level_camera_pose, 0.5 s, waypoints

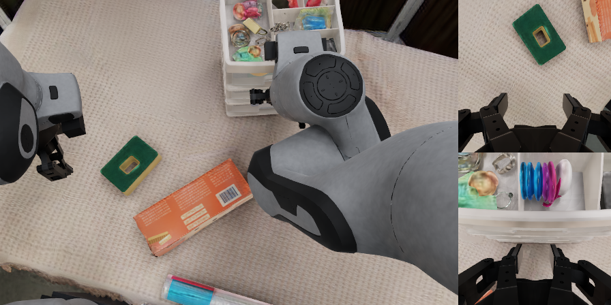R 98 699 360, -4 90 43, 100 0 8, 36. L -294 692 249, 0 100 0, 26 0 -96, 71. Camera 843, 0 94 33, 100 0 0
R525675340496590543600500508036 L427673312500600500526500404071

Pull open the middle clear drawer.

R526687337496588547600500508036 L427673312500600500527500404070
